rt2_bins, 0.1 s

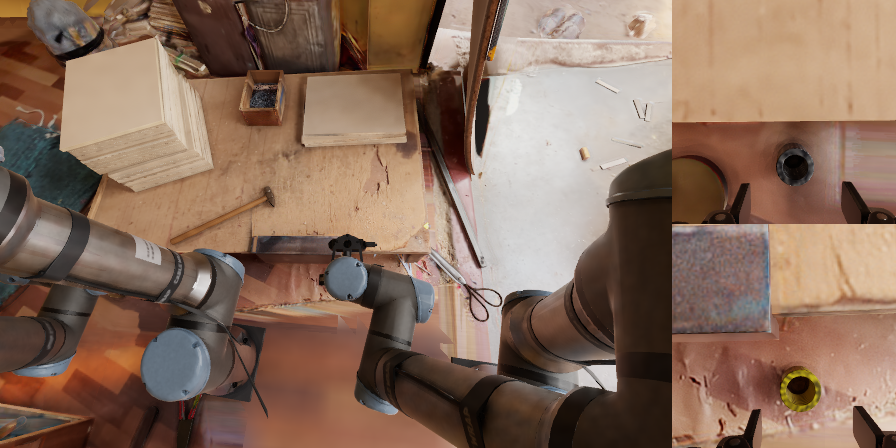R 233 36 89, 18 2 -98, 11 -99 0, 65. L 179 648 87, 17 1 -98, 11 -99 1, 66. Camera 81 -2 886, 36 11 -92, 14 -99 -7

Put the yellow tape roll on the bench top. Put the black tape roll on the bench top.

0 129 128 122 128 128 128 64 129 128 121 128 128 128 64
